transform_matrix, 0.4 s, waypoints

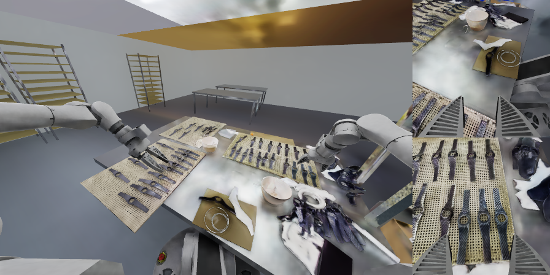R 451 -601 115, 40 -25 -88, -53 -85 0, 105. L 345 226 193, -5 -67 -74, -100 8 -1, 57. Base. Camera -120 25 613, 87 -1 -49, 1 -100 3
right matrix: 0.749 -0.529 0.399 0.451 -0.468 -0.849 -0.245 -0.601 0.468 -0.003 -0.884 0.115; gripper: 0.105
left matrix: -0.065 -0.997 -0.052 0.345 -0.738 0.083 -0.670 0.226 0.672 -0.005 -0.741 0.193; gripper: 0.057
base: 0.000 0.000 0.000

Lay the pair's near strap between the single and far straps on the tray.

right matrix: 0.787 -0.479 0.388 0.435 -0.428 -0.878 -0.216 -0.595 0.444 0.005 -0.896 0.134; gripper: 0.120
left matrix: -0.075 -0.996 -0.042 0.344 -0.736 0.084 -0.672 0.226 0.673 -0.019 -0.739 0.193; gripper: 0.058
